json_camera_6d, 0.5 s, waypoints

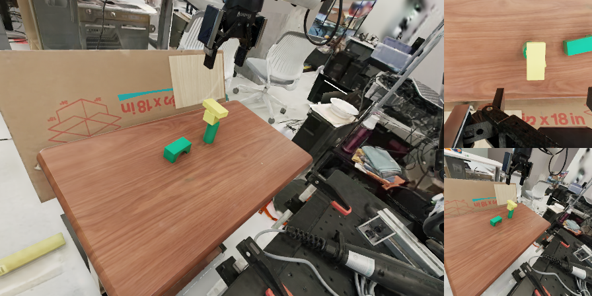R 4 -172 460, -28 73 63, -69 30 -66, 88. Camera 358, 29 -72 -63
{"arm": {"position": [0.004, -0.172, 0.460], "rotation": [0.666, 0.617, -0.419, -0.692, 0.300, -0.657], "gripper": 0.088}}

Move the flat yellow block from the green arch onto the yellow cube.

{"arm": {"position": [0.006, -0.171, 0.457], "rotation": [0.667, 0.615, -0.420, -0.691, 0.301, -0.657], "gripper": 0.088}}
